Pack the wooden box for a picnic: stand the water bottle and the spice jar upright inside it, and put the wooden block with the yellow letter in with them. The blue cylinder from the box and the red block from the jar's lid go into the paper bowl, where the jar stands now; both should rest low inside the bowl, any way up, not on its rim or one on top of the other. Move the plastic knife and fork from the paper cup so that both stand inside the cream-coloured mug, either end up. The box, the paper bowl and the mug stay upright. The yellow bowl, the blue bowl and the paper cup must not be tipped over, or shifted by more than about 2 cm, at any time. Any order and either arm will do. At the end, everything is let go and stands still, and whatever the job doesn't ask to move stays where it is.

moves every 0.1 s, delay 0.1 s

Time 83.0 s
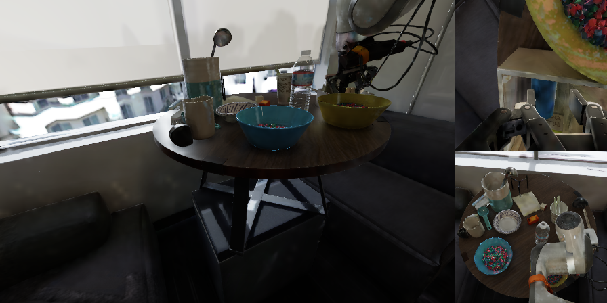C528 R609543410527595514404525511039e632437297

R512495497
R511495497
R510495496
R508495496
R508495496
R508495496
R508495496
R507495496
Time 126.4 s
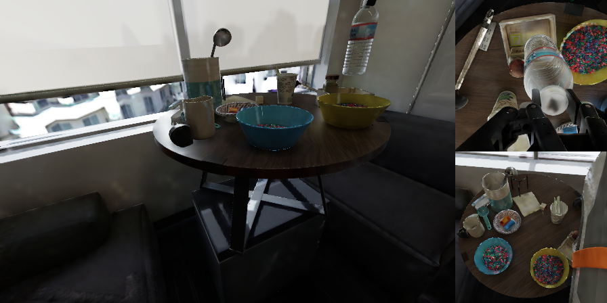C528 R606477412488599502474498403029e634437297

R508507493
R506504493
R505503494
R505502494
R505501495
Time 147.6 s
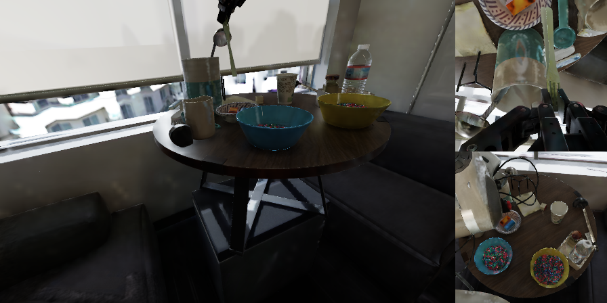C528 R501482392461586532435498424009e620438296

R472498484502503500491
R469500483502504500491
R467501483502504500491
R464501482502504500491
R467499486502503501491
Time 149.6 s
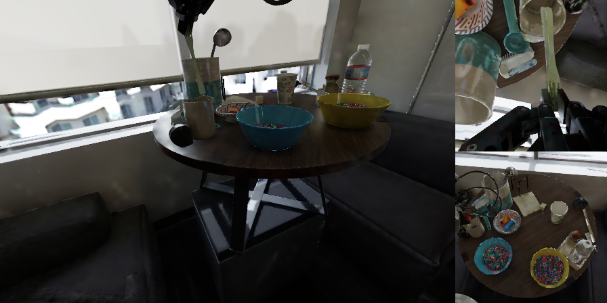C528 R481489370462587532435499424009e613440296

R490495508502503501491
R490496507
R492497505
R495498504
R498498503
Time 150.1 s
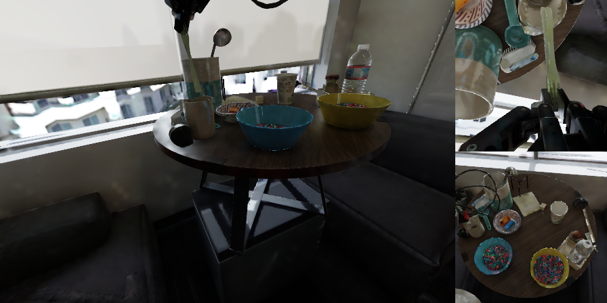C528 R478488372461586535433500426009e612441297

R501499501
R502499500
R503500499
R504500499
R504501499
R504501499
R504501499
R504501499
R503500499
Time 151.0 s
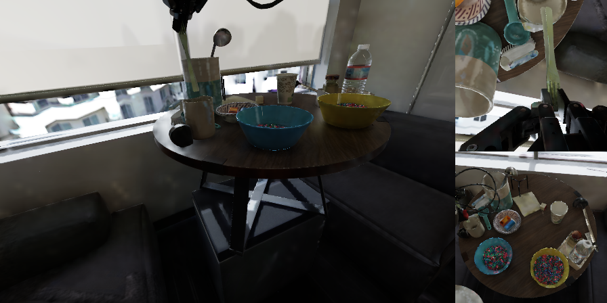C528 R478487373461585535433500426009e611441298

R503500499
R502499499
R502499499
R502499499
R502499499
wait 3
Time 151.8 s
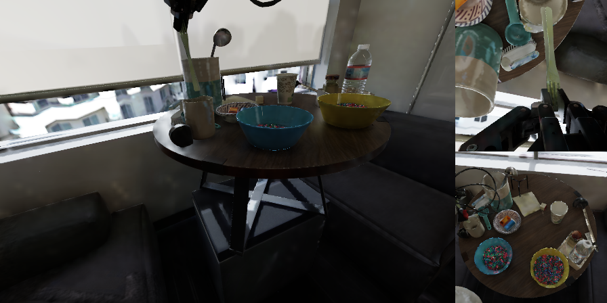C528 R478487372462586535433500426009e611441297

R501502499
R501502499
hold
hold
hold
hold
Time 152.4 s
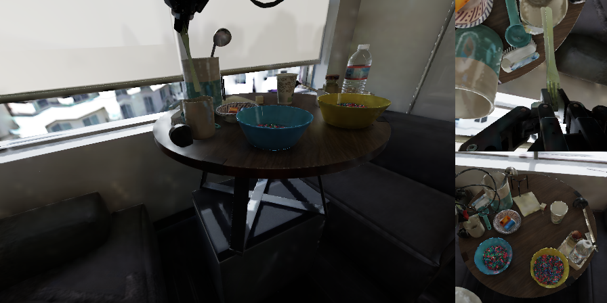C528 R479487372462586535433500426009e611441297

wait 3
R499509500
R499518500
R499526500
R498530500
R498532501
R498532501
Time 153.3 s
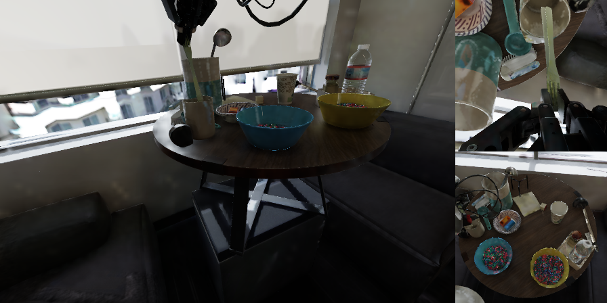C528 R479495372463586534433500425009e611441297

R497531501
R496531502
R495521502
R494520502
R493518502
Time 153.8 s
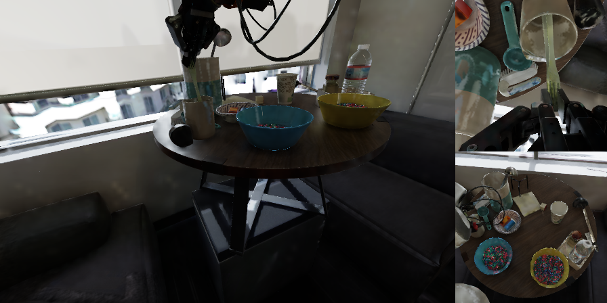C528 R480506371463587534434501425009e611441298

R493518503
R492515503
R492513503
R491511503
R491511502
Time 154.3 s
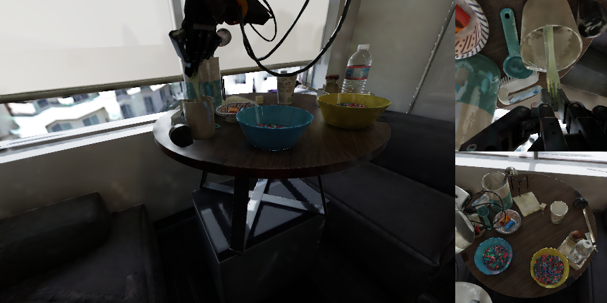C528 R481511371463586534434501425009e611441298

R491511502
R491512502
R491512503
R491509503
R491506503
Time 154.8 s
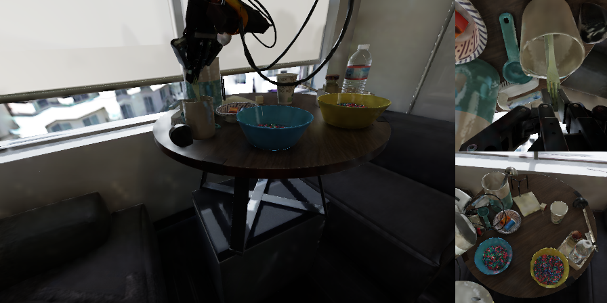C528 R481515371463586534434501425009e611441298

R490503503
R490501502
R491501502500501502526
R493501502499501501526
R495499503499500501525
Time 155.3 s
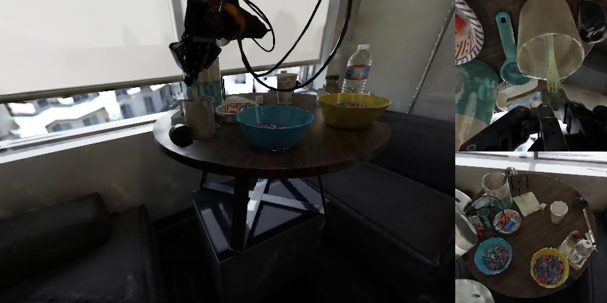C528 R480516371462586534433500426014e610442299

R496498503500500500517
R498498502500500500508
hold
hold
hold
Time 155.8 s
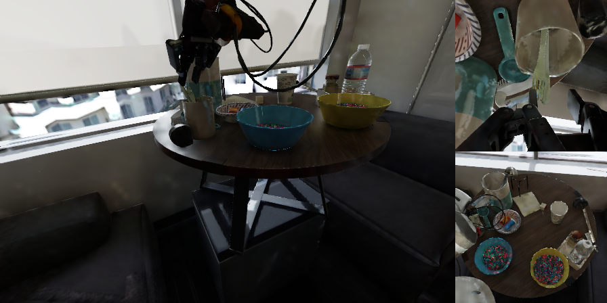C528 R478516372461586534433500426035e609442300

hold
hold
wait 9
R502489498500500500508
R503478497500500500508
R506458494500500500522
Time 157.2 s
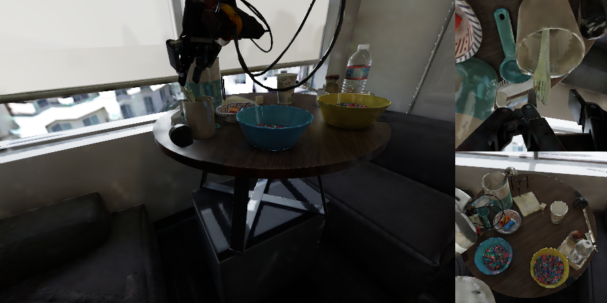C528 R479515372462586534433500426040e609442299

R509442490500499500517
R510439488499499500524
R510443486498498500516
R507464488498498501507
R503483491498498501500
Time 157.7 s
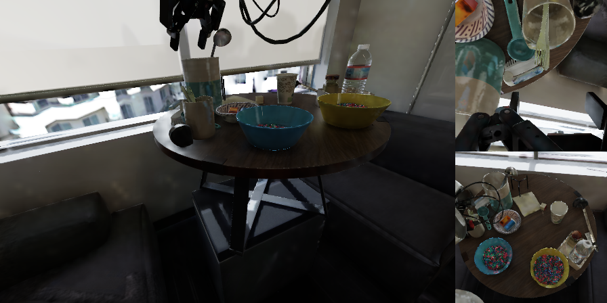C528 R481496371463585536432501427071e613440296

R500497493498498500500
R499503494497498500500
R498503495497498500500
R498502495498498501500
R498502496
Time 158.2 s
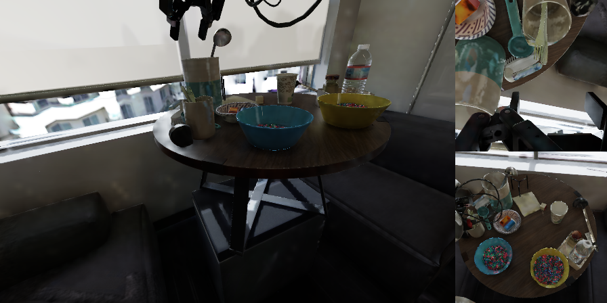C528 R482493370463586536432501426070e614439294

R498502497
R499501498
hold
hold
hold
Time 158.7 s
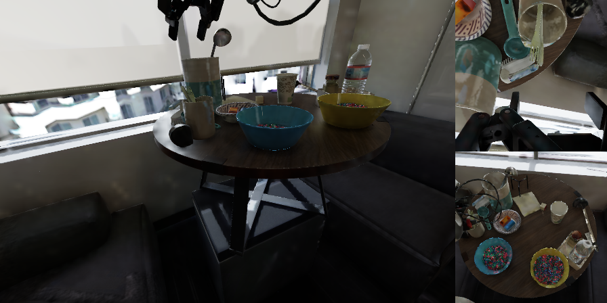C528 R482494369462586534433500426070e614439294

hold
hold
hold
hold
hold
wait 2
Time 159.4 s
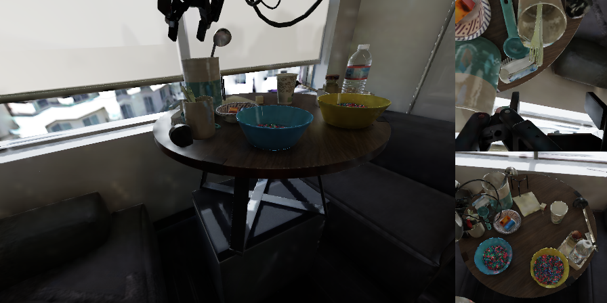C528 R481494369461586534433500425070e614439294

hold
hold
hold
hold
hold
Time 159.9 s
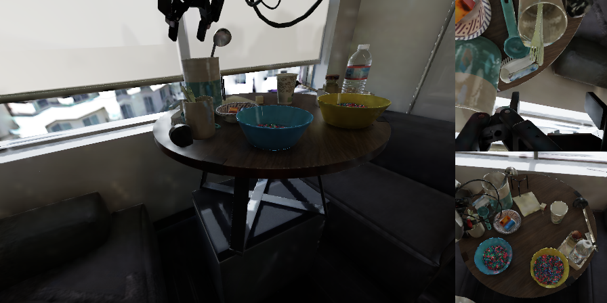C528 R481494369461586534433500426070e614439295

hold
hold
hold
hold
hold
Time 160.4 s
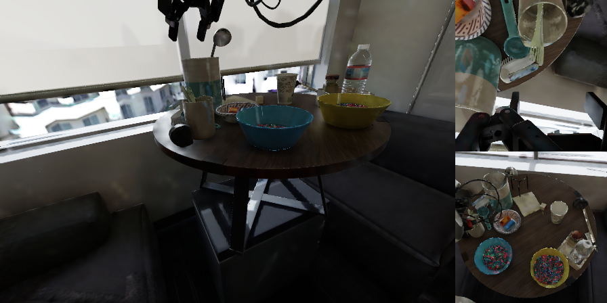C528 R481494369461586534433500426070e614439295

hold
hold
hold
hold
hold
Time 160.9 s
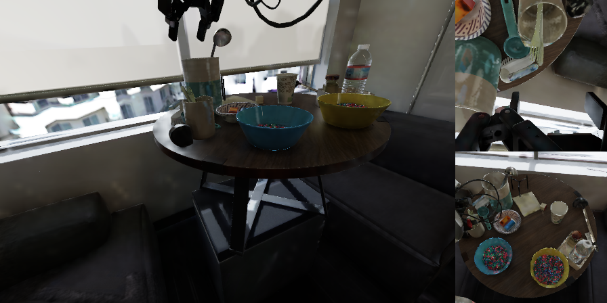C528 R481494369461586534433500426070e614439294

done
